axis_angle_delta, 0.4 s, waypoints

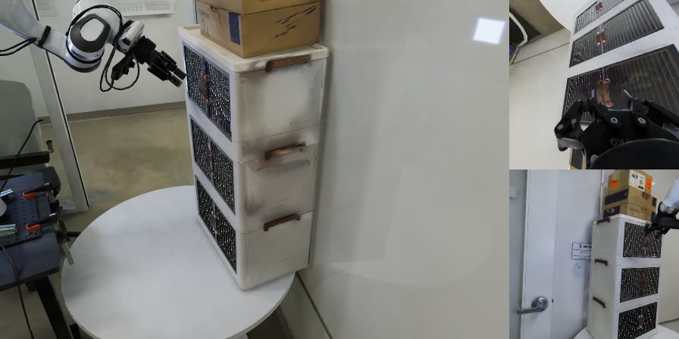R 653 -191 710, 64 -41 -65, 54 84 0, 62. Camera 259 -1349 1125, 42 74 -52, 87 -49 0

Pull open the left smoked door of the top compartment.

position: 1.2 -1.6 -1.4; rotation: -0.03 -0.68 0.73 0.2; gripper: 6.2
